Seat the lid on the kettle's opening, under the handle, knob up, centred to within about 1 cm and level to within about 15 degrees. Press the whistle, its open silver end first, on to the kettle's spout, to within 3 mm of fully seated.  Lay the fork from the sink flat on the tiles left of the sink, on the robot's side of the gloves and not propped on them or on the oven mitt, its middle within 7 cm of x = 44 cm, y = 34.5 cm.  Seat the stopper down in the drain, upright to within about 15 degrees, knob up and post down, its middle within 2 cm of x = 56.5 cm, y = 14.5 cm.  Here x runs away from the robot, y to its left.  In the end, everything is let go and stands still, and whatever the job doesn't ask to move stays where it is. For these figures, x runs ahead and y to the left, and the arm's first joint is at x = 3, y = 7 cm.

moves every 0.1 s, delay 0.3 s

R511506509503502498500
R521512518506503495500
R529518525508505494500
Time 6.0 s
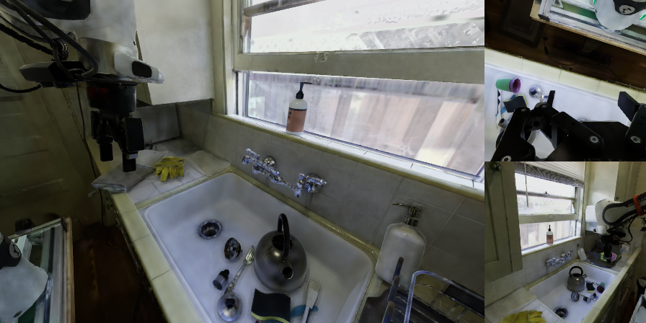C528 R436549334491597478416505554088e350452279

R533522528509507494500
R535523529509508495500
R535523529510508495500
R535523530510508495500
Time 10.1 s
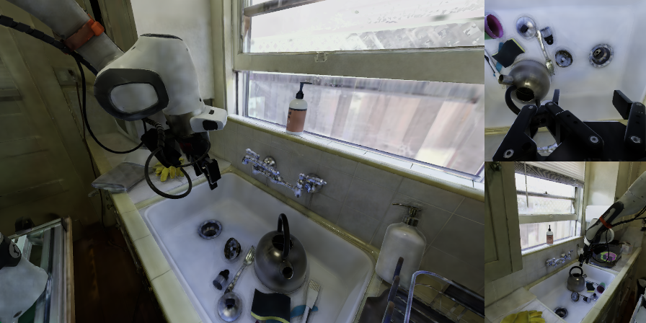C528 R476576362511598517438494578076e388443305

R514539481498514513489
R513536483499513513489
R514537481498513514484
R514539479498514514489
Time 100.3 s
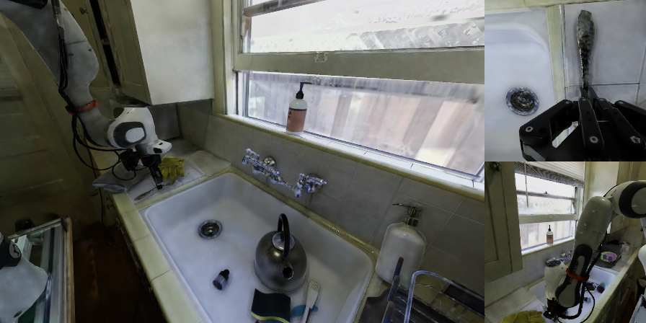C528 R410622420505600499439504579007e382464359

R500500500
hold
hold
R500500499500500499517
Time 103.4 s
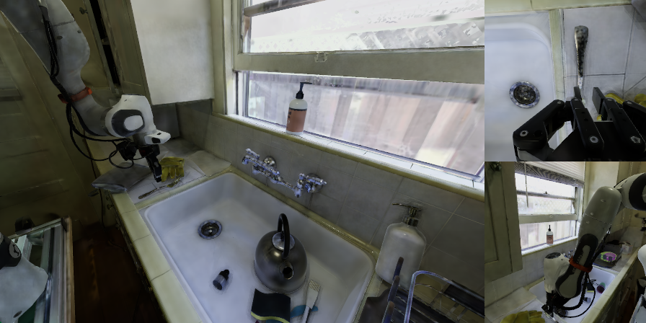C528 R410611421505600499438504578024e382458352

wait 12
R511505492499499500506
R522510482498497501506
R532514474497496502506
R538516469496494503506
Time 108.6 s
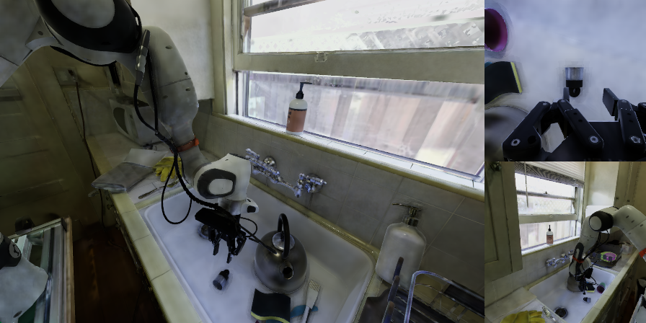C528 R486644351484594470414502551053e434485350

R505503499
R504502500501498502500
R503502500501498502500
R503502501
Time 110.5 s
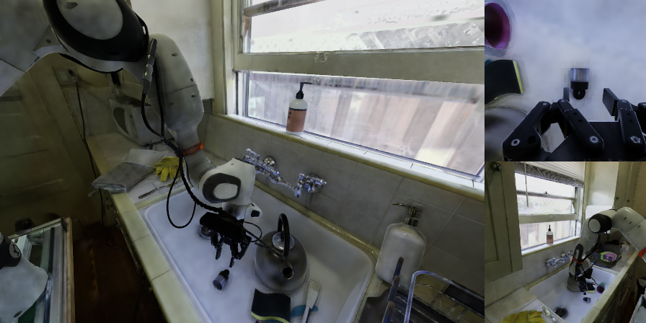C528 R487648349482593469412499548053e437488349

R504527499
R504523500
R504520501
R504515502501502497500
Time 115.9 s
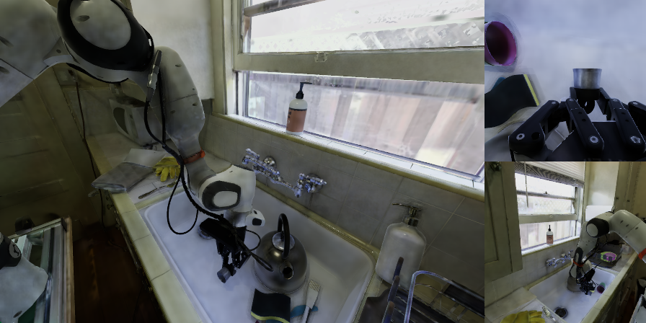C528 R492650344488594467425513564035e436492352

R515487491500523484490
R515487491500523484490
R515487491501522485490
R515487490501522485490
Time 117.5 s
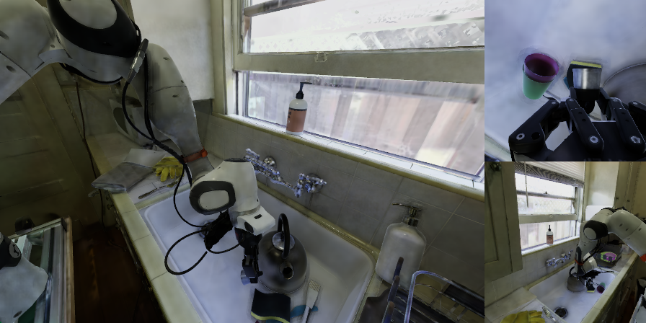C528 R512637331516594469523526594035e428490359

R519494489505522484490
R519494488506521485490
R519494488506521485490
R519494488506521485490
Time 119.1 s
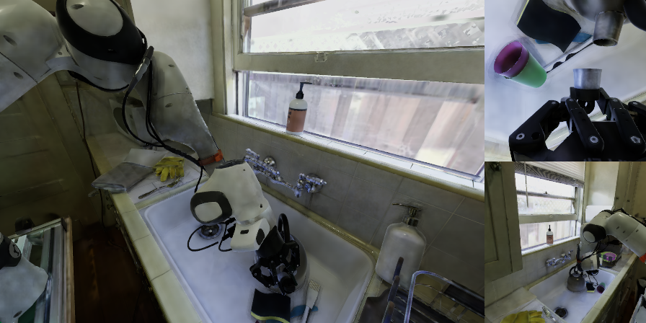C528 R533624317543585469588468535035e431494359

R508514513
R507514512
R506514512
R506513511
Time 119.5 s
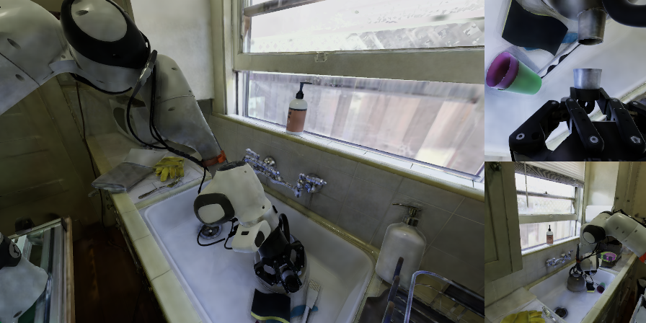C528 R535625319546584470588461526035e432495358

R506512509
R505510507
R505508504
R505507503
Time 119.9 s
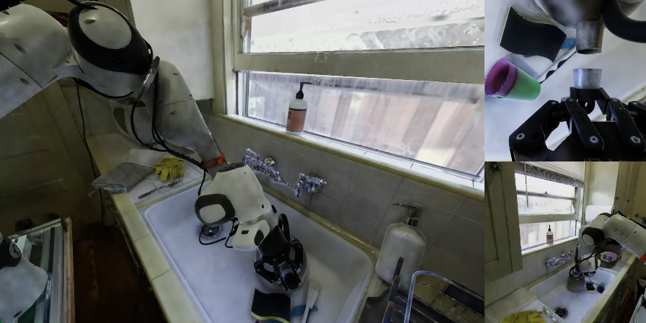C528 R536627322546583470588460526035e432498360

R505506502
R505506502
R504506501
R503505500
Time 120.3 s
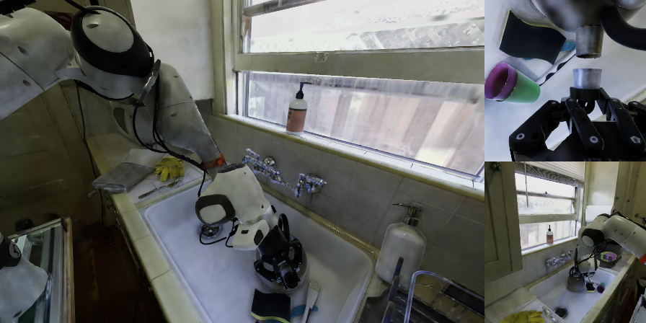C528 R536628323547583470588460526035e432499361

R502503499
hold
hold
hold
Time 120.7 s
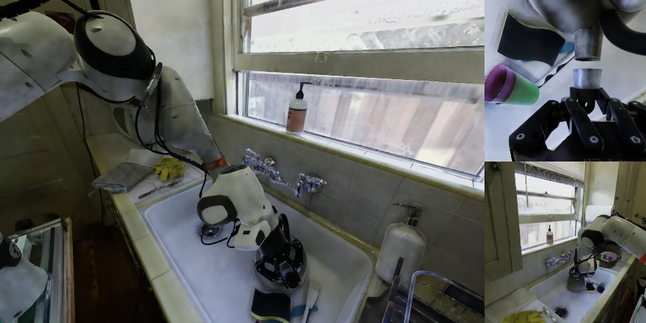C528 R537629323546583470588460526035e432500361

hold
hold
R498499502
R498499502
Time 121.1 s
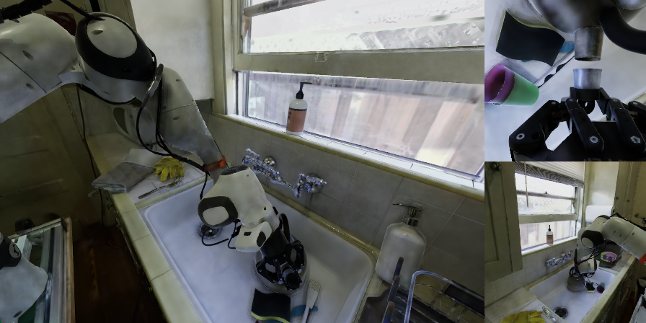C528 R537629323546583470588460526035e432501361

R498499502
R498499502
R498499502
R498499502
R498499502
R498499502
R499499501
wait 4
R498500499
R498500499
R498502502500501499490
R497504504
R498504505
R498505506
R499506506
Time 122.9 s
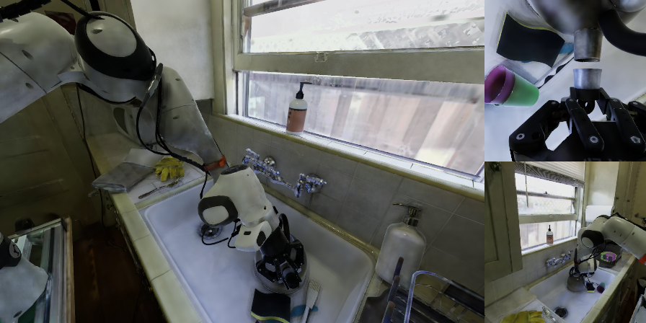C528 R537629323546584471588460526035e432501361

R500506504
R501507504
R501509505
R502508504
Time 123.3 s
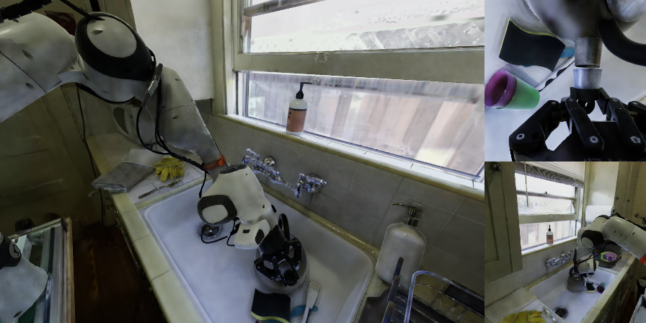C528 R536630325546584471588460526035e432501362

R503507503
R504506502
R505505501500502497490
R506504500500502497490
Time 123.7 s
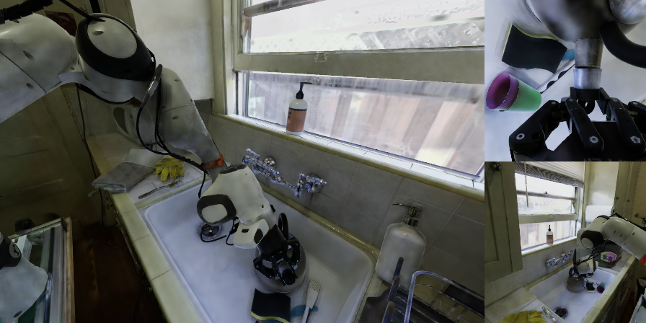C528 R535631327546584472588461526035e431501362

R506504500
R506503499
R505501498
R505500497
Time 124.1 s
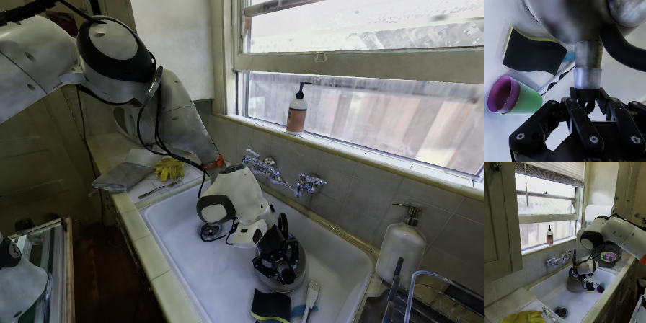C528 R535632327546584472589460524035e431502363

R503499496
R502499497
R501499498
hold
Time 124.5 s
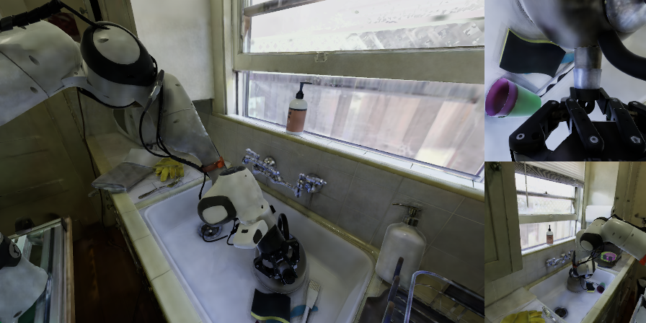C528 R536632328547584471588459524035e431504363

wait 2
R500502503
R500505506
R500505506
R500507508
R500508509499500501490
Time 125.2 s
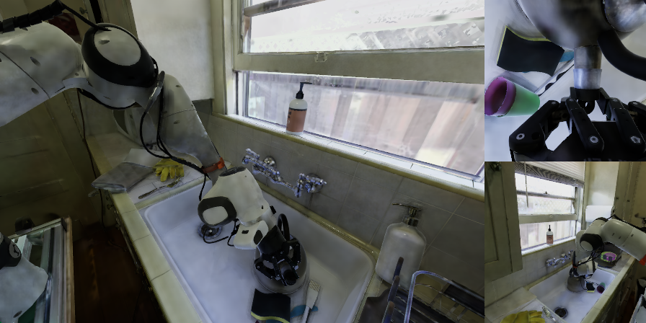C528 R537632327547583471588458524035e431505364

R500508509
R499508509
R499510510
R499512512
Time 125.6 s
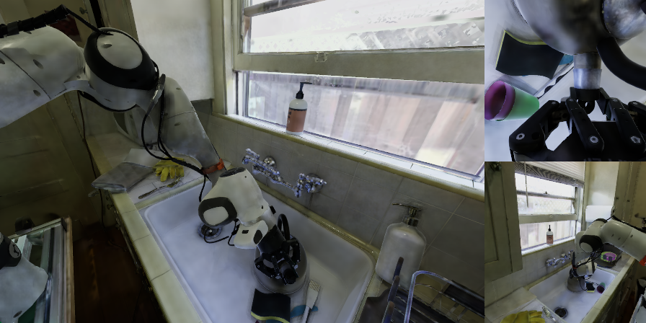C528 R537633328548583470587458524035e430506364

R498511511
R497511511
R497510509
R496508507
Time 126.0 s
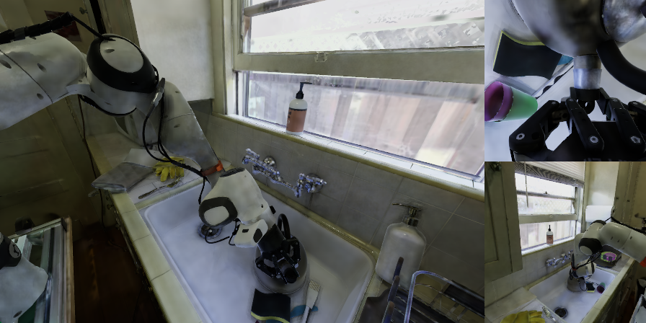C528 R538634329549582469587457525035e429508366

R496508507501500503490
R496508507501500503490
R496508507
R496508507
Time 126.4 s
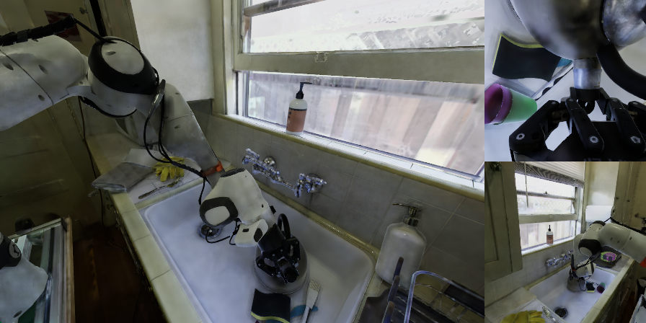C528 R538634330549582469587457525035e429509367

R498505504
R500501501
R499502501501500503517
R499502501501500502517
R499502501501500502517
R499501501500499502510
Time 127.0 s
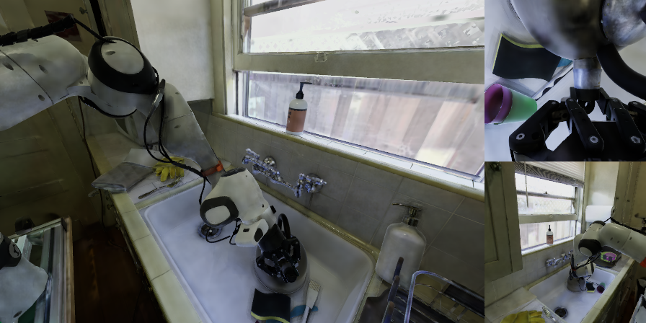C528 R538634330548582469587458525035e429509367

hold
hold
hold
hold
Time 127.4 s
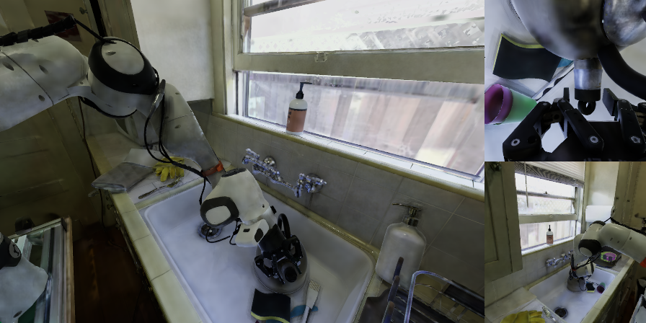C528 R538635330548582469587458525052e429510367

hold
hold
hold
hold
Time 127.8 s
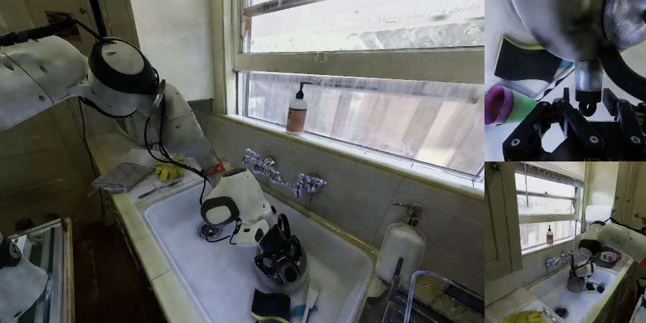C528 R538635330547583469588459524052e429510367

R493487505
R486475509
R479462513
R472454514
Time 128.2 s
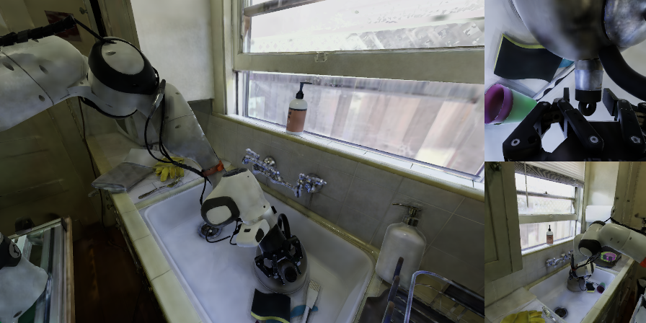C528 R538635330547583469588459525052e428509367

R471444512501501501506
R472438508501502501506
R475432503502502502511
R477430501502502502506
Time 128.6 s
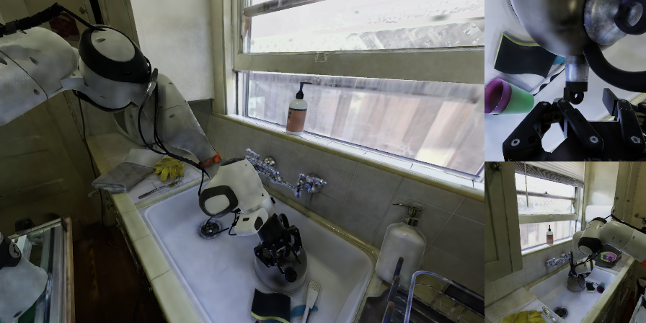C528 R537626333549582470587458527053e423504369

R478430500502502502510
R479431501502502502505
R480453501
R482475501
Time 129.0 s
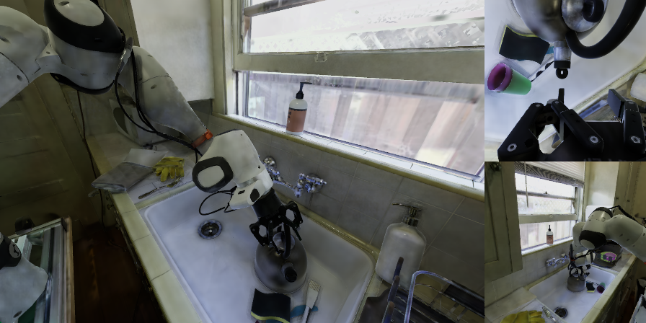C528 R535606336548582470587459527065e412492371

R485493500
R489500498
R492501498
R495499500
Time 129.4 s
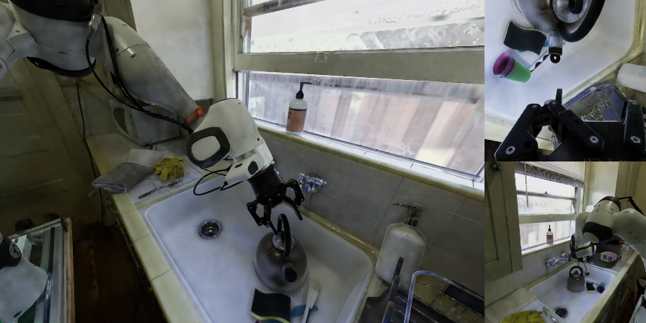C528 R532591336547583471588460527070e404483370

R497497502
R500496502
R501497501
R502498500
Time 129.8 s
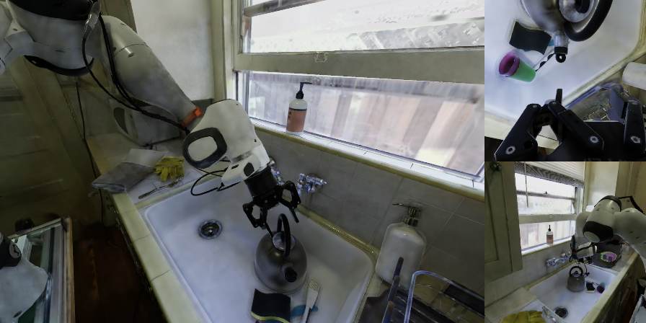C528 R529592335546584470588461525070e403482369

R502499500
hold
hold
hold
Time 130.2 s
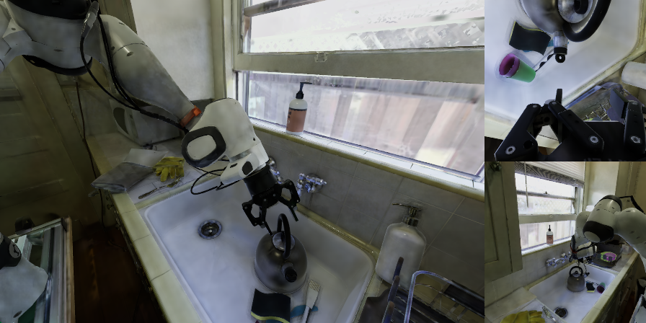C528 R529592336546583470588460525070e402482370

hold
hold
hold
hold
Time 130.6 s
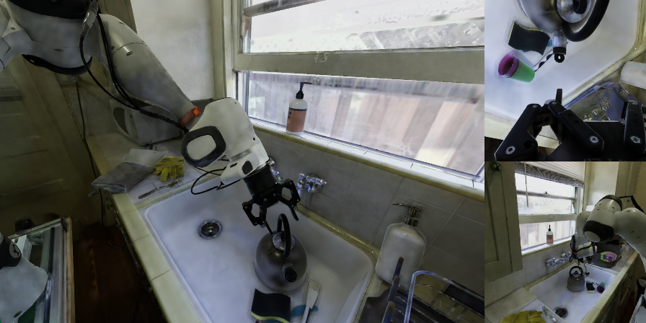C528 R529591336547583470588459525070e402482369

hold
hold
hold
hold
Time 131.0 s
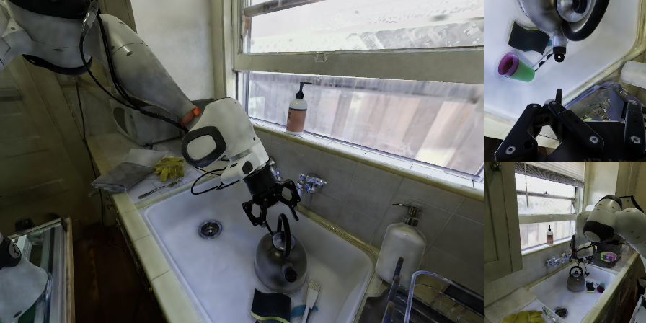C528 R529591336547583470588459525070e402482369

hold
hold
hold
hold
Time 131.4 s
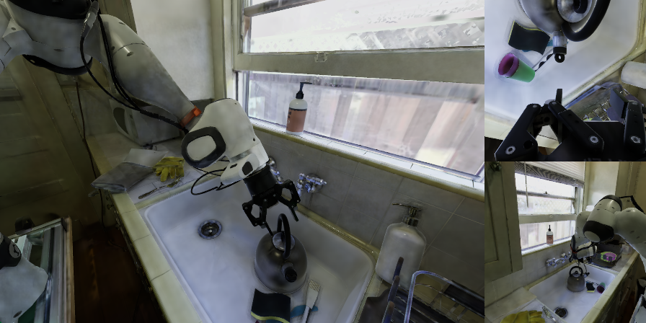C528 R529592336547583470588459525070e402482369

done
